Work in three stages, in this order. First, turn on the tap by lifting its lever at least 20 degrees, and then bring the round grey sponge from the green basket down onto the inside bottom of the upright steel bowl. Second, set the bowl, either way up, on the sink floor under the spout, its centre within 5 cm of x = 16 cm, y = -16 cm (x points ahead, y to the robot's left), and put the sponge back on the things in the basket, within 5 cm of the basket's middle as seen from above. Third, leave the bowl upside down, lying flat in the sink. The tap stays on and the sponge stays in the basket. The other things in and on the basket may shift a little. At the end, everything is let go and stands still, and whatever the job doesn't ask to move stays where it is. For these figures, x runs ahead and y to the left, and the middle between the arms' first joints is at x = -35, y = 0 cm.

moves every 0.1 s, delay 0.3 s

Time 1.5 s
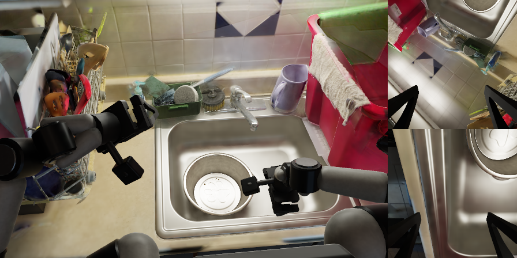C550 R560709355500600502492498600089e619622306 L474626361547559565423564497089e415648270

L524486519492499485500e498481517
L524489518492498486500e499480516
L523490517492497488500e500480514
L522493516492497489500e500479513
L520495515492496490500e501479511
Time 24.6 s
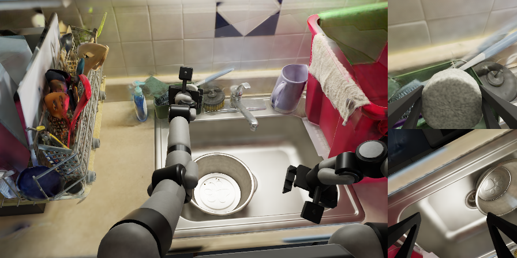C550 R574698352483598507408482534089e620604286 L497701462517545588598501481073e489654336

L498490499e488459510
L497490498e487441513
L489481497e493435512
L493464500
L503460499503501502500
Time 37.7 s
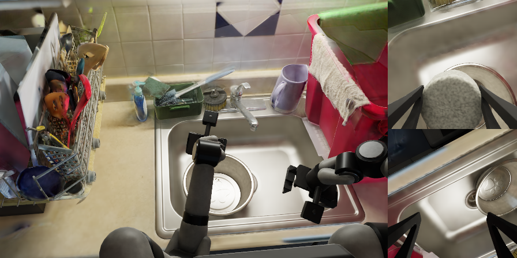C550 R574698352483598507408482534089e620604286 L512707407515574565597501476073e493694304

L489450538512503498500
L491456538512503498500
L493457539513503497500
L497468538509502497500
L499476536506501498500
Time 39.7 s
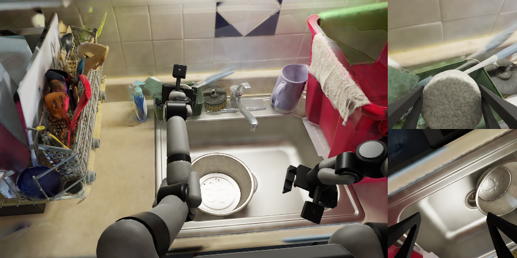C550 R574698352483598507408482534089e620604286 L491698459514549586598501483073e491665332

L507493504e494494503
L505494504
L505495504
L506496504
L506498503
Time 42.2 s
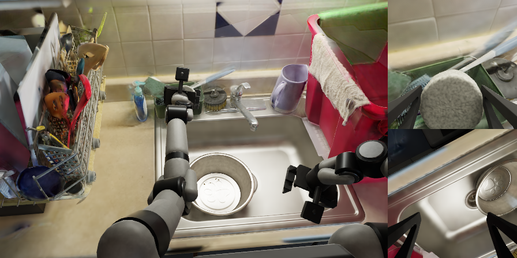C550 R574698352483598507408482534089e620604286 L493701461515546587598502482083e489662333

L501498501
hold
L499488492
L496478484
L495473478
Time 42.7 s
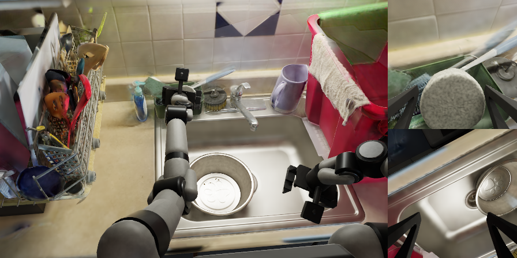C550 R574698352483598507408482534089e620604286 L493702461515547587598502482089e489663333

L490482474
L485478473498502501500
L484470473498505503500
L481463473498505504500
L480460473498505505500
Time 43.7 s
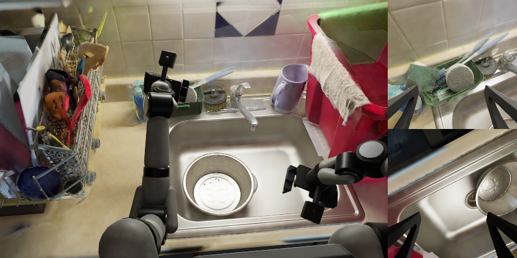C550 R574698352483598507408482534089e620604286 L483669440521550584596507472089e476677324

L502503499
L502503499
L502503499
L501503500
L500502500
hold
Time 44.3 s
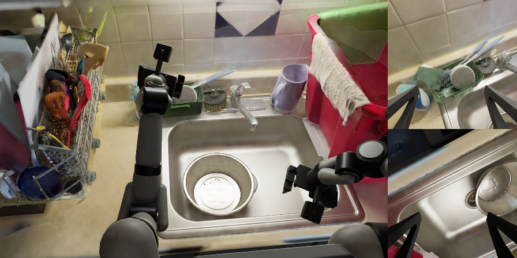C550 R574698352483598507408482534089e620604286 L481663437522550584595509470089e471675324

hold
R490506510500499498460
R480512519499499497460
R474514522499499497465
R473516519498499498485
R474517521498499498500
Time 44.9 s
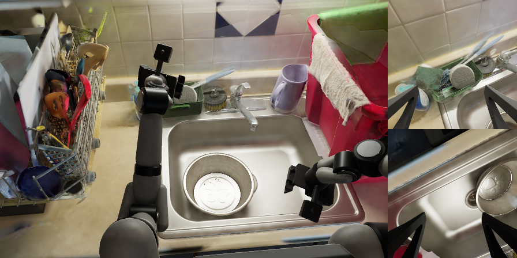C550 R572699354485599507407484534065e620605289 L481663437522550584595509470089e471676324

R474516522498499498500
R475518521498499497500
R476520522498499497500
R477519522498499498500
R481521523499496499500
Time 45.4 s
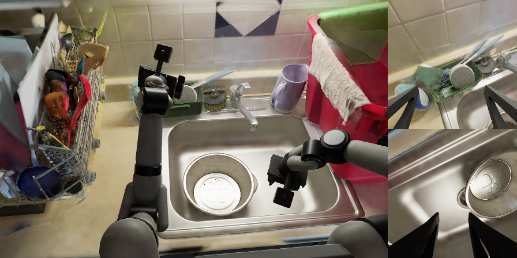C550 R561706366490599505406489533039e617613305 L481663437522550584595509470089e471676324

R486524525500493501500
R490521518499493501500
R492524514499494502500
R494525514500493503500
R496525514500494503500
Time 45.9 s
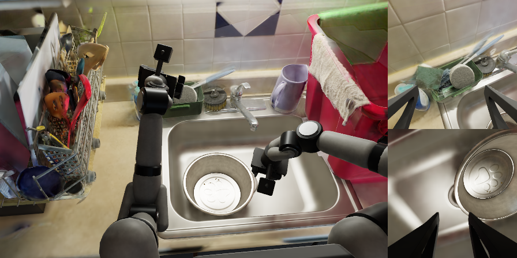C550 R554716378493600504404492528039e610624319 L481663437522550584595509470089e471676324

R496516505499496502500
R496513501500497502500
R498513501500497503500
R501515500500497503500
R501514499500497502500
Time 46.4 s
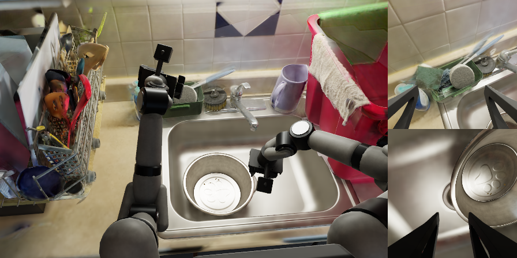C550 R553725385490599503403490520039e606632325 L481663437522550584595509470089e471676324

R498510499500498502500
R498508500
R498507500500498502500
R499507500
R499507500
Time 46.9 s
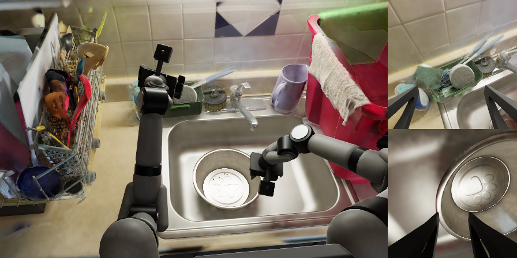C550 R554730385487599504402487516039e605636325 L481663437522550584595509470089e471676324

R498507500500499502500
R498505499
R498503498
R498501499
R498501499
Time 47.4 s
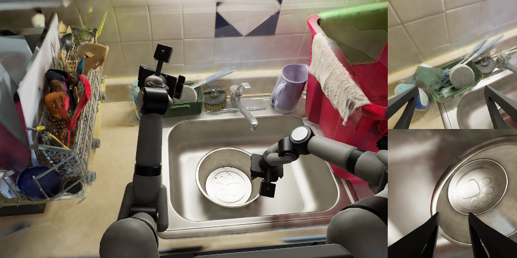C550 R555733386485599504402485515039e605638326 L481663437522550584595509470089e471676324

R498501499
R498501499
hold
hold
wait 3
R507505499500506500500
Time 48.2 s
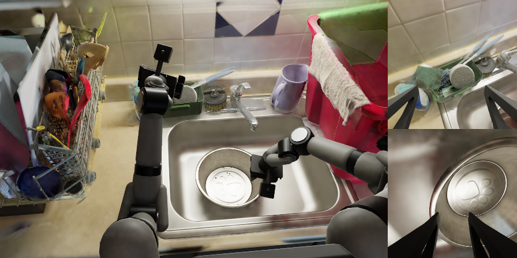C550 R554733385484599504402484514039e605638325 L481663437522550584595509470089e471676324

R513509499500513500500
R518511497499517500500
R518512494499517499500
R512515495499512499500
R507517496499507499500
R502518498499503500500
R500516500
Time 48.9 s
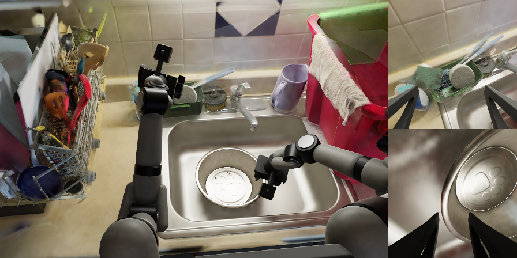C550 R560737386485598508408483534039e608639323 L481663437522550584595509470089e471676324

R497513500
R497507501
R498506501
R500506501
R500506501
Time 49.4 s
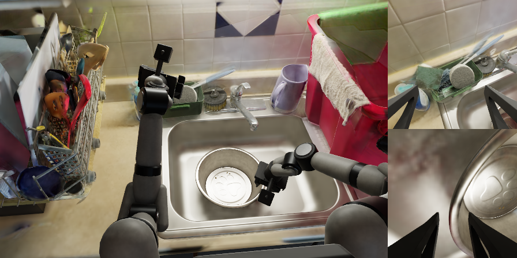C550 R561745385485599507409484538039e607643323 L481663437522550584595509470089e471676324

R499506501
R499505501
R498505501
R499505501
R500503501
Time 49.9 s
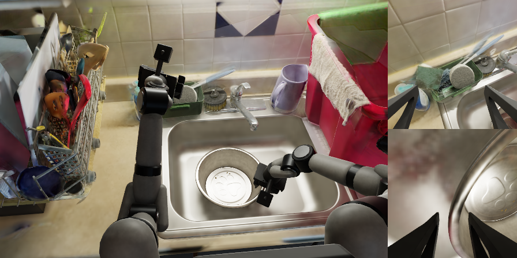C550 R560748385485599507409484538039e606645324 L481663437522550584595509470089e471676324

hold
hold
hold
hold
R500499500500500500495
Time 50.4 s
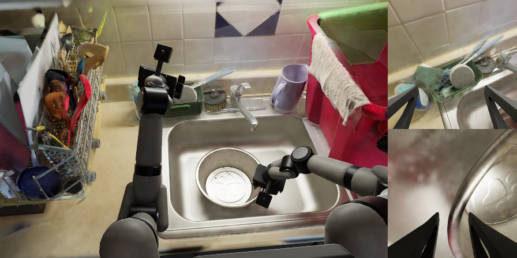C550 R560749385485599507409484538039e605646324 L481663437522550584595509470089e471676324

R500500500500500500495
R500500500500500500492
R500500500500500500492
R500500500500500500492
R500500500500500500492
R500500500500500500492
R500500500500500500492
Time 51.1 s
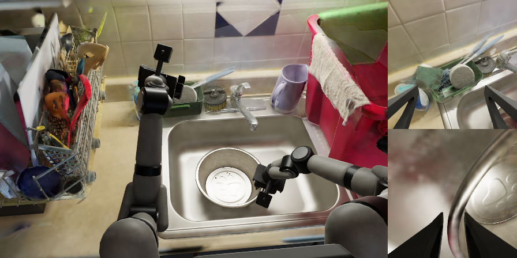C550 R560749385485599507409484538027e605646324 L481663437522550584595509470089e471676324

R501500500500500499492
R501500499500500499492
R500500500500500500495
R500500501500501500495
R497489501500500500506
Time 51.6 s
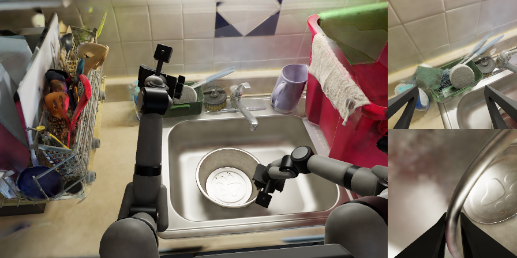C550 R560749385485599507409483538017e605646324 L481663437522550584595509470089e471676324

R494478502
R491471505
R492470506
R491472506500501500506
R489472506
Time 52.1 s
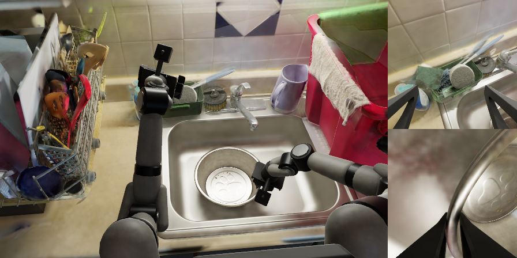C550 R558744386485599507409483538015e606644324 L481663437522550584595509470089e471676324

R486472507
R484472508
R484472508
R484472508
R481471509
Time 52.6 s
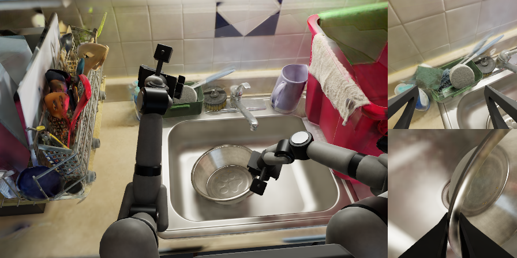C550 R553732388485599506409484539013e606638324 L481663437522550584595509470089e471676324

R481470510
R480469510
R481469510
R487480507502500501506
R493490504
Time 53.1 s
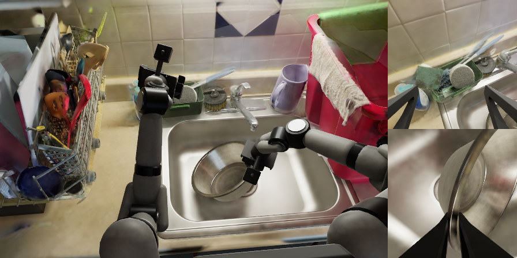C550 R547721390486599506409485539013e605633326 L481663437522550584595509470089e471676324

R496496501
R497497501
R497497501
R498497501
R498497501
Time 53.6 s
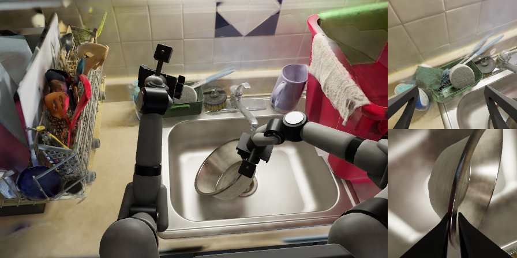C550 R544715392486599507409484539012e604631327 L481663437522550584595509470089e471676324

R499498501
R499498501
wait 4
R501494499498494494490
R503489497497489489490
R501485498497486487490
R501485499498486487490
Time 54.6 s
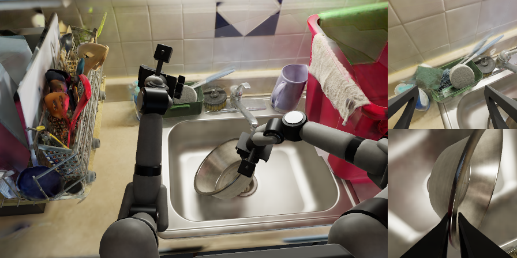C550 R543715392487599506409485538012e603631327 L481663437522550584595509470089e471676324

R503488498497486487490
R503489498497486487490
R504491498498487486490
R503491497498486486490
R504493498500486486490
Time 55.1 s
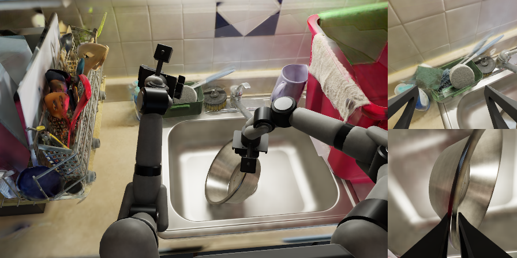C550 R544708390508600501402508517012e597627331 L481663437522550584595509470089e471676324

R506494499502486485490
R508494501503486485490e481481504
R508494501503486485490e479478503
R506492504504486485490
R505491506504486486490
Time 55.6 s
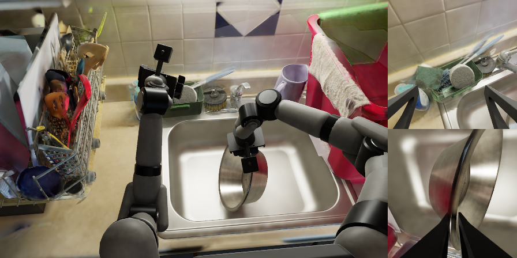C550 R546704389531595505405531494012e590624334 L481663437522550584595509470089e471676324

R508497504503486485490
R510502501503486484490e478486501
R509504501504486484490e476485501
R505501505505486486490
R503502507508486487490
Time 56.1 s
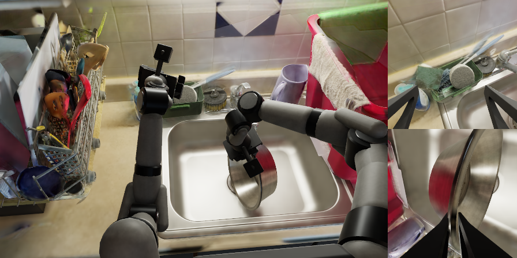C550 R548702389549585518419553475012e583618336 L481663437522550584595509470089e471676324

R507508503508485486490
R507514499508486487490e487497500
R505515501509486488490e484497500
R502515502509485488490
R503520500508486489490
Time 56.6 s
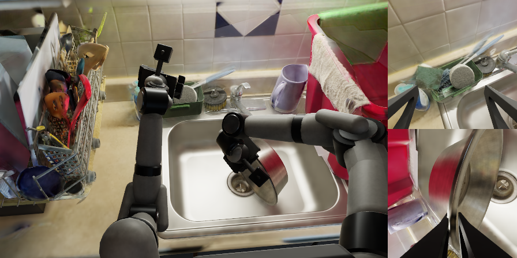C550 R550705390560569539440572465012e576615336 L481663437522550584595509470089e471676324

R505525499507487489490
R505529498506488488490e483516504
R500500500500500500490
R500500500500500500490
R505503501501498496490
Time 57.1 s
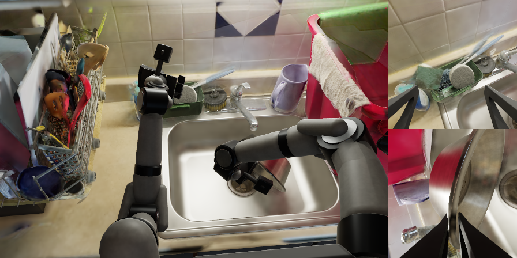C550 R550709393560549563462587468012e571616337 L481663437522550584595509470089e471676324

R511507497500499495490
R506501500
R505500501
R505500501
R506498504501499497490
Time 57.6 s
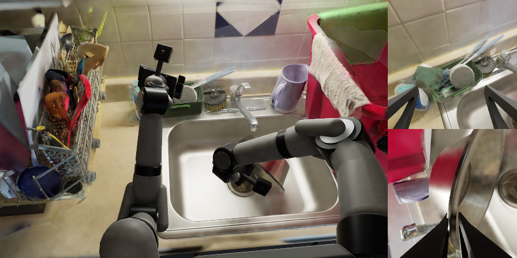C550 R549709392559549564462587468012e570616337 L481663437522550584595509470089e471676324

R507496507502498496490
R508497512504496494490
R510498517506495492490e486497500
R512503519506494491490e483501501
R507504518506494492490
R501501514506496496490
R503505509504497496490
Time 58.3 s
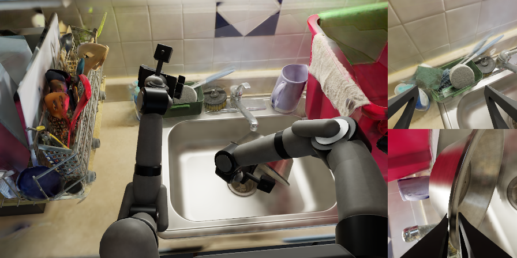C550 R552709395560542568471591469012e568617337 L481663437522550584595509470089e471676324

R507507508503497495490
R508506509504497495490
R506504508503497496490
R503503507503498497490
R503503506503499498490
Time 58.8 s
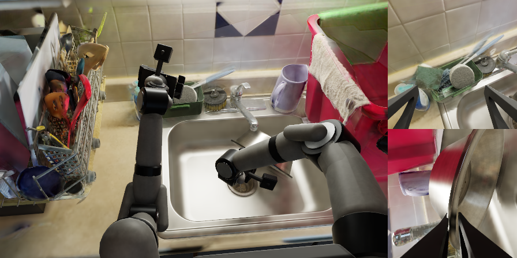C550 R554712400558535574478594473012e565620338 L481663437522550584595509470089e471676324

R503504505502499498490
R504504505502498497490
R504505504502498497490
R503504503
R503502502
